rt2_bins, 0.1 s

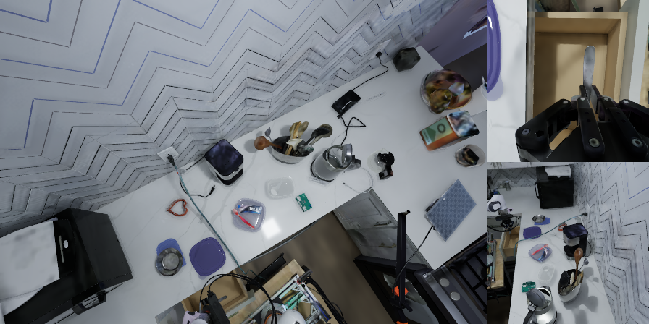R 258 182 10, 7 -27 -96, -99 9 -10, 12. Camera 426 -112 1348, 24 -18 -95, -60 -80 0

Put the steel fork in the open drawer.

0 129 128 117 128 128 128 255
